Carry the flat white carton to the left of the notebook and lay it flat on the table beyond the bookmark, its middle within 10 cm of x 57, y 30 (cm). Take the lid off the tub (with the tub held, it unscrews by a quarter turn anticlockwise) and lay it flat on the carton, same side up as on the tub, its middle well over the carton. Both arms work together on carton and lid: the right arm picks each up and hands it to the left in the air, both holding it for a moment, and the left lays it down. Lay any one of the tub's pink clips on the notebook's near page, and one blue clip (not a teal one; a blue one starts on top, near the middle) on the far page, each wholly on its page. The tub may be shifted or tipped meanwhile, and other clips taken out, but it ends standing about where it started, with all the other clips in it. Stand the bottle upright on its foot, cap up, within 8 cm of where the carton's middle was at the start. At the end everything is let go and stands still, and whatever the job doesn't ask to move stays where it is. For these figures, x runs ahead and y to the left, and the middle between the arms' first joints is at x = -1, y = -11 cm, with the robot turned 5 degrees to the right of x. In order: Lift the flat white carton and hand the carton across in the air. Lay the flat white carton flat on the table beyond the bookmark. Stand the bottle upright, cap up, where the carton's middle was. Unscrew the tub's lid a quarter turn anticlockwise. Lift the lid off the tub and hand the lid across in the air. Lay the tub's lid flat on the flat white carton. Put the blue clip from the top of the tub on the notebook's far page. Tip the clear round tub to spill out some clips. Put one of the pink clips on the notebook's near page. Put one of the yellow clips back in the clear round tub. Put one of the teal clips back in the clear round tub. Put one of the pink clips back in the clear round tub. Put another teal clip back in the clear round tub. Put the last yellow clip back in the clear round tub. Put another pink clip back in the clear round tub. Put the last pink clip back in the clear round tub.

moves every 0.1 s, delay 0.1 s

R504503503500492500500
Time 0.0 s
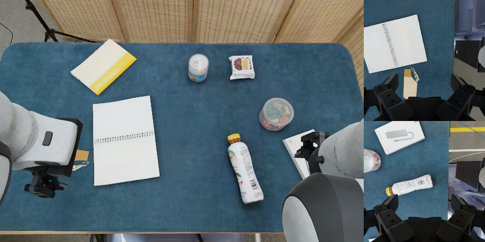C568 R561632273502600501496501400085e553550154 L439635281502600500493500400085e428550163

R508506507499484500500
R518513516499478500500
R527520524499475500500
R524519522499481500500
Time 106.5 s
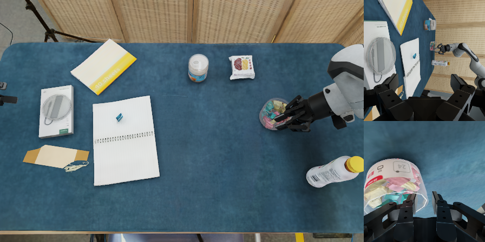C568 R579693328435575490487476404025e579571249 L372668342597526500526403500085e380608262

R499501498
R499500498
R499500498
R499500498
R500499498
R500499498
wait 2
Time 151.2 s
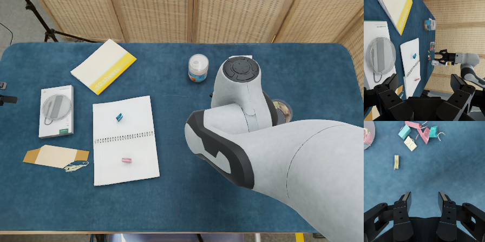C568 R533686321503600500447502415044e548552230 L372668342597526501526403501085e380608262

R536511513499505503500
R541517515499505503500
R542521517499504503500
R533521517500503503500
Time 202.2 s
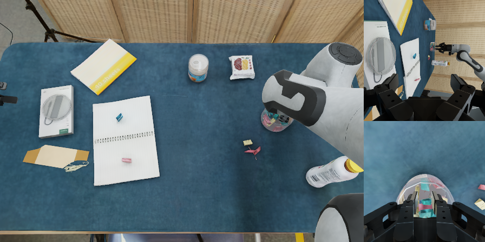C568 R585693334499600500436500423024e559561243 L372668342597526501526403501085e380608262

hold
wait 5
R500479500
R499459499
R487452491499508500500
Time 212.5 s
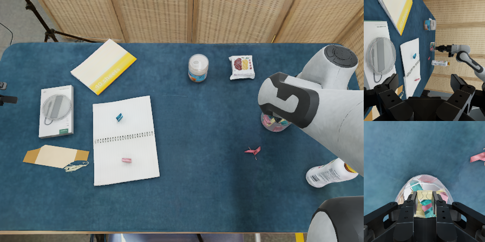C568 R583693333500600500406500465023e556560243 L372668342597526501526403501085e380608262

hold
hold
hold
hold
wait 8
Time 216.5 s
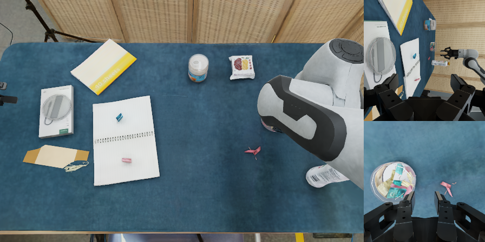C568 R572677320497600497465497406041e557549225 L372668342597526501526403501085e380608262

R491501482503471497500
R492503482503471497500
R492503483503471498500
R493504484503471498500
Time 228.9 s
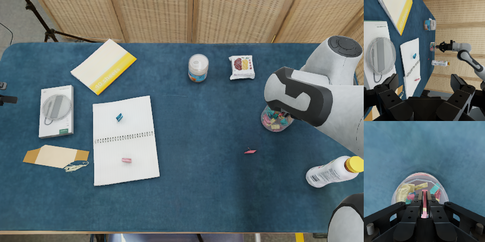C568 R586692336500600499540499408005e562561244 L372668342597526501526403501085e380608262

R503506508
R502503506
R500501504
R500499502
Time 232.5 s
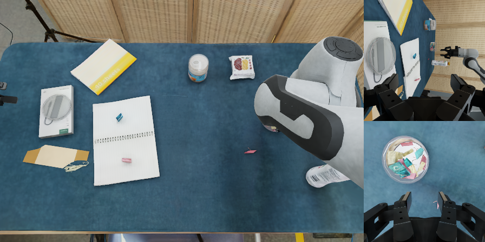C568 R569678321498600497529498404044e557549225 L372668342597526501526403501085e380608262

R474507468503510497500
R478507474503508498500
R480515477503509498500
R482524481503509498500
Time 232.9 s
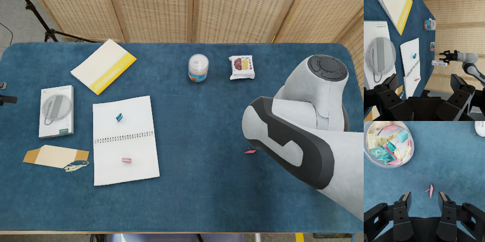C568 R562680312498600497522498402044e556547221 L372668342597526501526403501085e380608262

R483531482503510498500
R487539488503508498500
R492541495503506498500
R496538502502504498500
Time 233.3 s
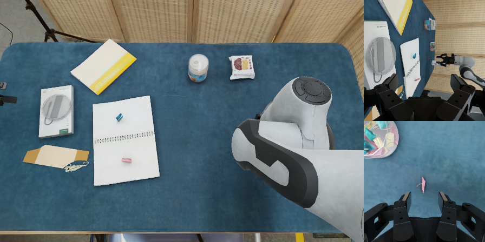C568 R557688305499600498516498401044e555547221 L372668342597526501526403501085e380608262

R499535507502503499500
R499531510502503499500
R499524511502503499500
R498521511502503500500
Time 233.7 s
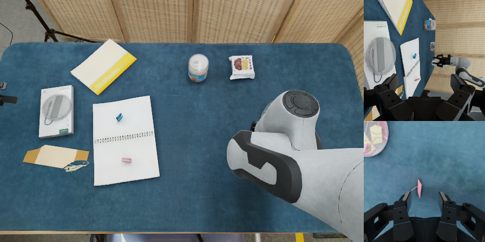C568 R557696304500600498515498401044e554549226 L372668342597526501526403501085e380608262

R498519512503503500500
R498518513503502500500
R499515513503502500500
R499515512
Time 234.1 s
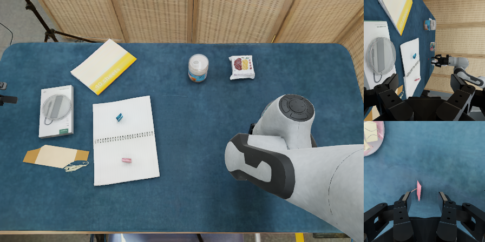C568 R557699304500600498515498401044e554551229 L372668342597526501526403501085e380608262

R500515512
R500516512
R500516512
R500514512
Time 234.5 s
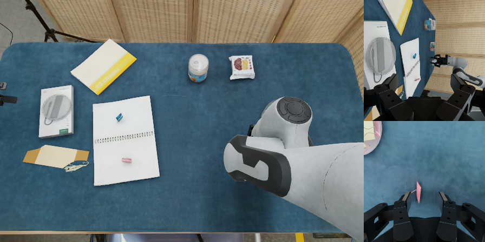C568 R557702304500600498514498401044e554552231 L372668342597526501526403501085e380608262

R500511513
R500509513
R500507513
R500507513
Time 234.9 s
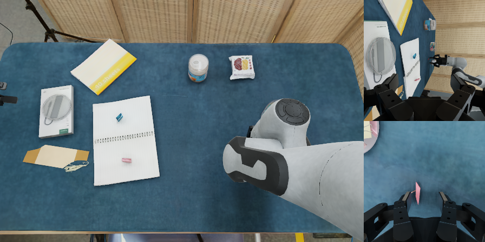C568 R557703304500600498514498401044e553552232 L372668342597526501526403501085e380608262

R501507513
R501507512
R501506508
R501504505
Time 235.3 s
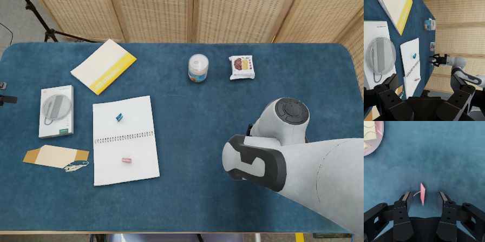C568 R557704306500600500513500401044e553553233 L372668342597526501526403501085e380608262

R500502502
hold
R500498499
R500497498
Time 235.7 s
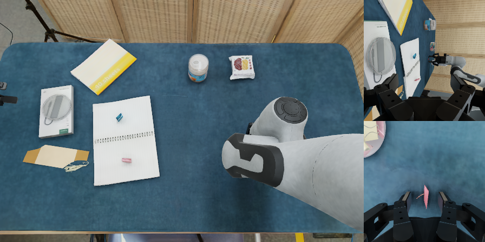C568 R557705307500600500513500401044e553554235 L372668342597526501526403501085e380608262

R500497498
R500497498
R500497498
R500497498
R500497498
R500497498
R500498498500500500460
R500498498499500500460
R500499497499500500460
R500500497499500500468
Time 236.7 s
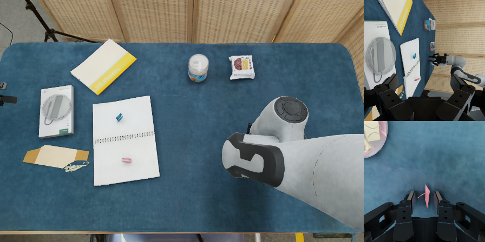C568 R557704308500600501513501401023e553554234 L372668342597526501526403501085e380608262

R500500497499500500477
R500500497499500500485
R500503497499500500487
R500505497498500500488
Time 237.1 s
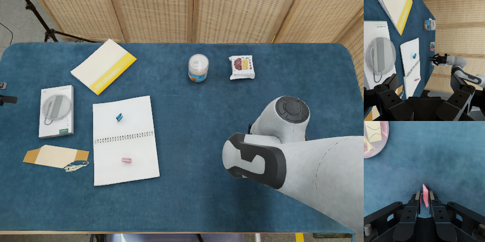C568 R557703308500600501513501401012e553554234 L372668342597526501526403501085e380608262

R500505497498500500488
R500505497
R500505497
R500505497
R500505497
R500505498
R500505498
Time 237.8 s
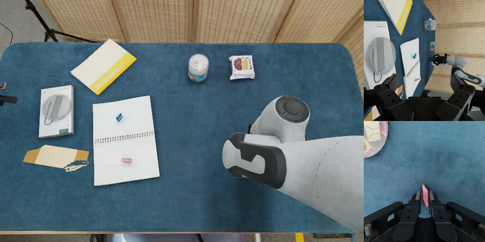C568 R557703307499600501513501401011e553553233 L372668342597526501526403501085e380608262

R500492498
R501480498
R506458504500501499490
R511437512501502499490
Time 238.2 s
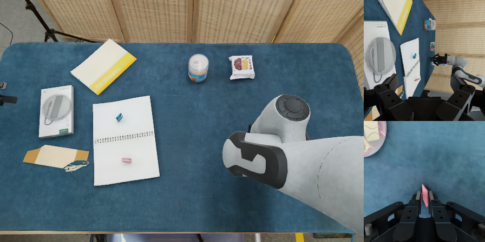C568 R557701306499600498513498401010e554552231 L372668342597526501526403501085e380608262

R525428530503504499490
R523440530504504499490
R531445539504505498490
R534461540503505497490
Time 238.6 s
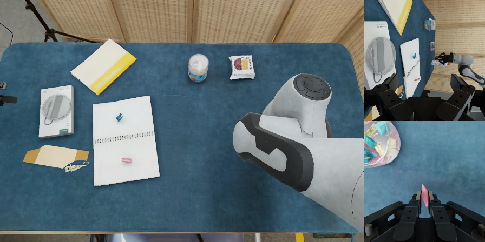C568 R561686311497600498509498400010e556549224 L372668342597526501526403501085e380608262

R537471545502505497490
R539478548502505497490
R532486541502503497490
R532494543502503497490
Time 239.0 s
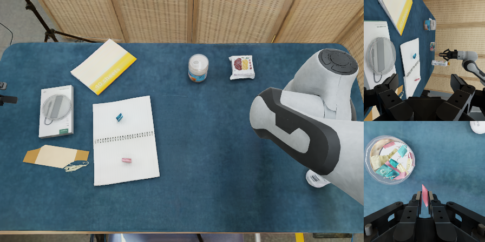C568 R570678320498600499503499400010e557549225 L372668342597526501526403501085e380608262

R532499544501503498490
R532501545501503498490
R531507544502503498490
R528512542502503499490
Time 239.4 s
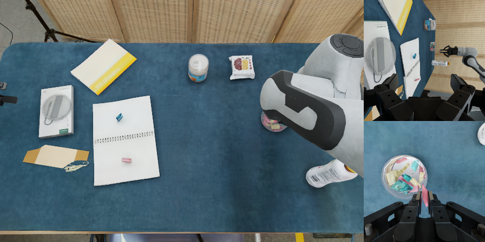C568 R578680328499600498499498400010e559553232 L372668342597526501526403501085e380608262

R520510534502502499490
R514512526
R510513519
R507507516503499499490
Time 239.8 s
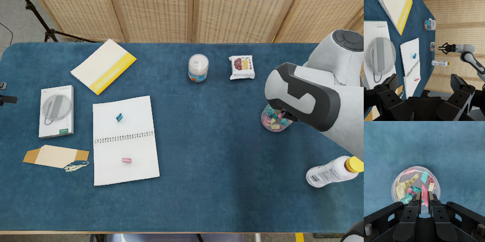C568 R582685332499600496497496400010e560557238 L372668342597526501526403501085e380608262

R507507515504499499490
R508506516505499499490
R508506517505499499490
R508503517505499499490
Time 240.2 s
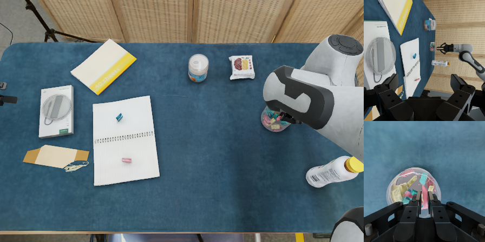C568 R583689332499600495497495400010e560559241 L372668342597526501526403501085e380608262

R508503517506499499490
R507502518506499499490
R507503517506499499490
R507504517506499499490
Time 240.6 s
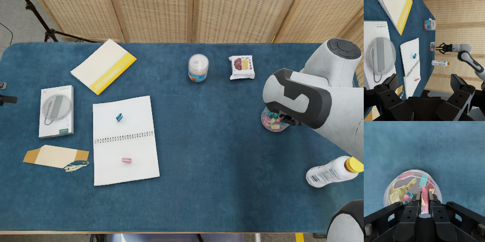C568 R583692332499600495497495400010e560560242 L372668342597526501526403501085e380608262

R506504516505499499490
R506501516505499499490
R505498517505499499490
R505496517506499499490
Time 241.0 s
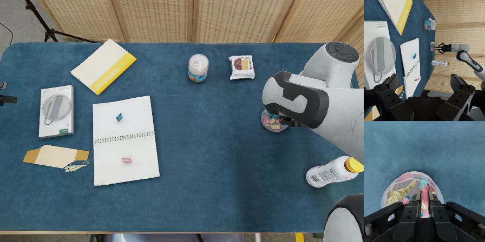C568 R584694332499600495497495400010e561561243 L372668342597526501526403501085e380608262

R504496516505499499490
R504496516505499499490
R504496516505499499490
R504496514505500499490
R503497510503500500490
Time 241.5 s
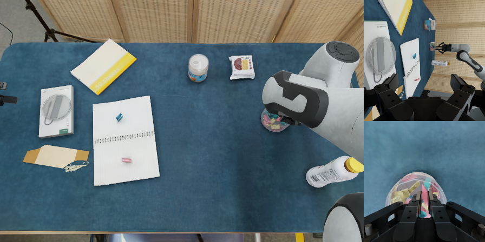C568 R584694334500600498497498400010e561561244 L372668342597526501526403501085e380608262

R502498506
R501499503
hold
hold
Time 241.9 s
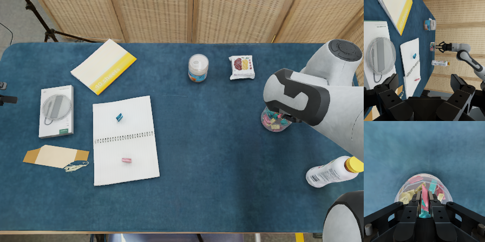C568 R585693336500600500497500400010e561561244 L372668342597526501526403501085e380608262

R498500499
R498500499
R498500499
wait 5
R500499498500500500514
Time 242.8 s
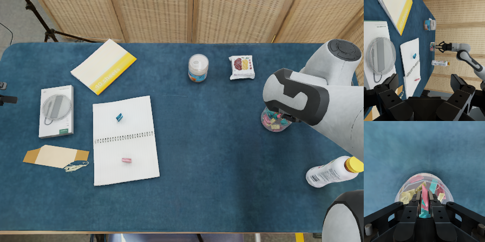C568 R585693336500600500497500400010e561562244 L372668342597526501526403501085e380608262

R500499498500500500512
R500499498500500500512
hold
hold
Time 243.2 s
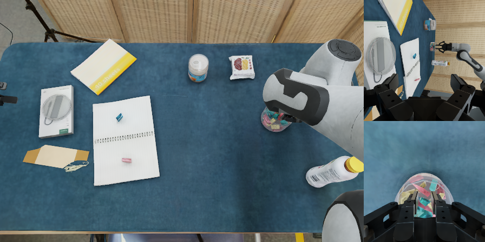C568 R585693336500600500497500400022e561562244 L372668342597526501526403501085e380608262

hold
hold
hold
hold
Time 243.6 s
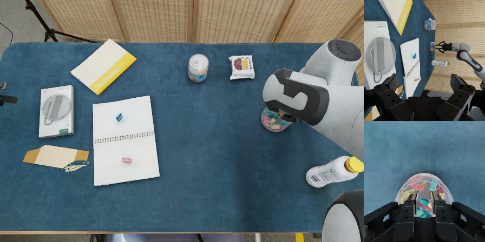C568 R585693336500600500497500400022e561560243 L372668342597526501526403501085e380608262

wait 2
R500479499
R500458499
R494436499500500500540
R488421499500500499540
R474419499499500498540
R461425499499501497540
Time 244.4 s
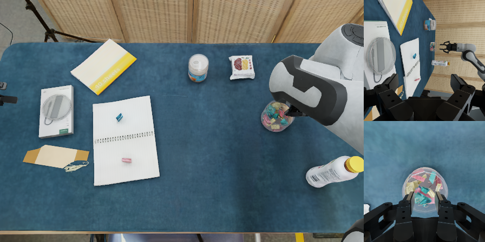C568 R582675337497600501498501400043e560555236 L372668342597526501526403501085e380608262

R468450498499501497540
R480474498499501497533
R495492498498502497525
R505502497497502496516
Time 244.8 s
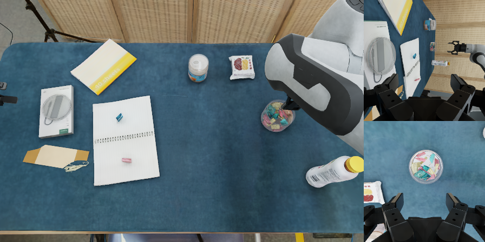C568 R572661337496600502499502400078e558550228 L372668342597526501526403501085e380608262

R506504498497502496507
R507504499498502496500
R505503500499502497500
R503502501
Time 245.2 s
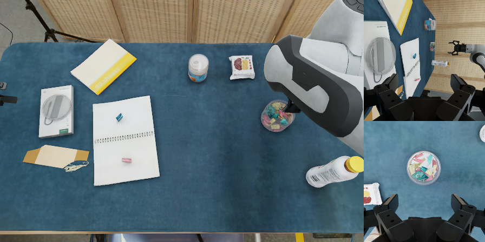C568 R573662336499600500498500400085e558550228 L372668342597526501526403501085e380608262

R502501502
R500500502
R500499503
R499499503
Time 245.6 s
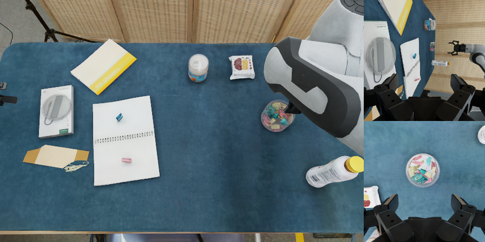C568 R574663335500600500497500400085e558550228 L372668342597526501526403501085e380608262

R499499503
R499499503
R500499503
hold
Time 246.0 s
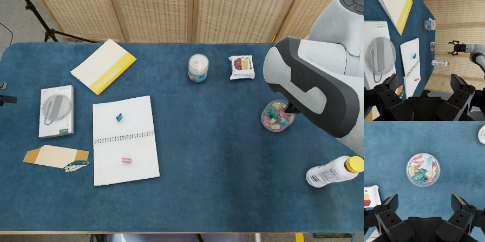C568 R574662336500600500497500400085e558550228 L372668342597526501526403501085e380608262

hold
hold
hold
hold
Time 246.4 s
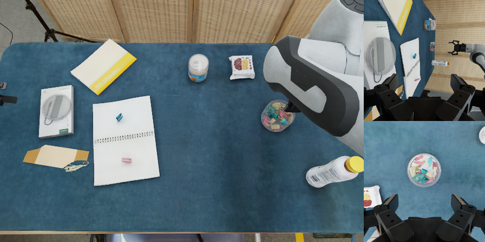C568 R574663336500600500497500400085e558551229 L372668342597526501526403501085e380608262

hold
hold
hold
hold
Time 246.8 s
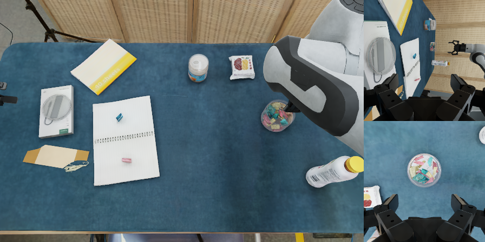C568 R574663336500600500497500400085e557551229 L372668342597526501526403501085e380608262

hold
hold
hold
hold
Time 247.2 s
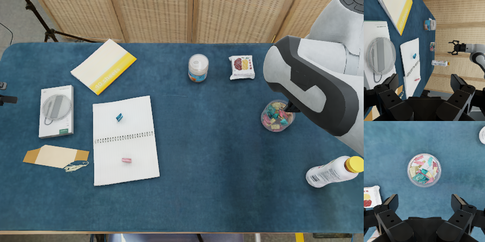C568 R574663336500600500497500400085e557551229 L372668342597526501526403501085e380608262

hold
hold
hold
hold
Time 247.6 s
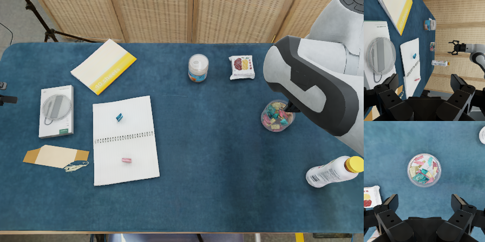C568 R574663336500600500497500400085e557551229 L372668342597526501526403501085e380608262

done
